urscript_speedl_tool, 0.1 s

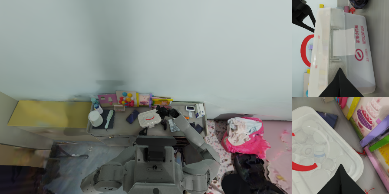R 119 1286 489, -66 69 30, 41 0 91, 0. L 16 1349 347, 43 11 89, 3 99 -14, 0. Camera 1426, 1 89 46, 100 -1 0

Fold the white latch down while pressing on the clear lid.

speedl(in_tool([0.000, 0.000, 0.000, 0.00, 0.00, 0.00]), a=5) # right
rq_move(255) # right
speedl(in_tool([-0.018, -0.007, 0.020, 0.00, 0.00, 0.00]), a=5) # left
rq_move(255) # left
